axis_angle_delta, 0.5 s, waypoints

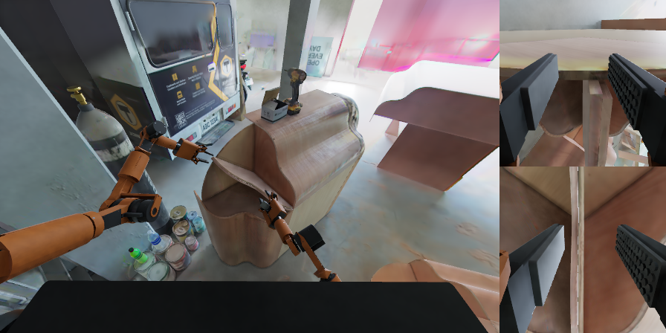R 559 -74 72, 90 19 -40, 43 -57 70, 41. L 767 222 140, 44 -56 -71, 43 -56 71, 41. Base. Camera 51 1 737, 74 0 -68, 0 -100 1

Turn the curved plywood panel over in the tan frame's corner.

right position: 0.0 0.0 0.0; gripper: 4.1
left position: -2.0 -1.2 0.5; rotation: 0.07 -0.34 0.94 1.2; gripper: 4.1
base: 0.0 0.0 0.1
